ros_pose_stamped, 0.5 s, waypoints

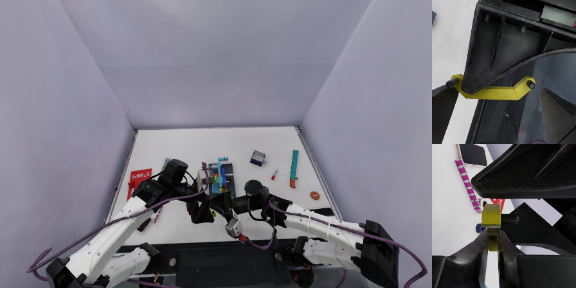R 161 55 228, -12 96 -24, 40 27 88, 11. L 144 60 240, -9 -84 -53, -85 -22 49, 93. Camera -55 41 878, 62 -2 -79, -4 -100 0
right_pose: {position: {x: 0.1611, y: 0.0550, z: 0.2278}, orientation: {x: -0.127, y: -0.777, z: -0.592, w: 0.174}}
right_gripper: {position: 0.0115}
left_pose: {position: {x: 0.1444, y: 0.0604, z: 0.2403}, orientation: {x: 0.754, y: -0.443, z: 0.202, w: 0.441}}
left_gripper: {position: 0.0930}

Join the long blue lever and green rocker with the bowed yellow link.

right_pose: {position: {x: 0.1603, y: 0.0549, z: 0.2280}, orientation: {x: -0.125, y: -0.777, z: -0.592, w: 0.176}}
right_gripper: {position: 0.0000}
left_pose: {position: {x: 0.1524, y: 0.0472, z: 0.2369}, orientation: {x: 0.752, y: -0.443, z: 0.225, w: 0.433}}
left_gripper: {position: 0.0937}
